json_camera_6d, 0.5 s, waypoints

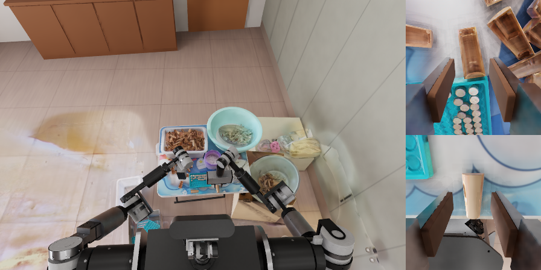R 91 308 1393, -1 57 82, 100 -5 4, 30. L -111 244 1436, 6 56 83, 4 -83 56, 28. Camera 1357, 1 -57 -82
{"right": {"position": [0.091, 0.308, 1.393], "rotation": [-0.069, -0.820, 0.568, 0.998, -0.053, 0.044], "gripper": 0.030}, "left": {"position": [-0.111, 0.244, 1.436], "rotation": [-0.997, -0.002, 0.073, 0.043, -0.829, 0.558], "gripper": 0.028}}

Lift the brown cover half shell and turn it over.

{"right": {"position": [0.091, 0.308, 1.393], "rotation": [-0.069, -0.820, 0.568, 0.998, -0.052, 0.045], "gripper": 0.029}, "left": {"position": [-0.111, 0.246, 1.440], "rotation": [-0.992, 0.126, -0.016, -0.113, -0.818, 0.563], "gripper": 0.029}}
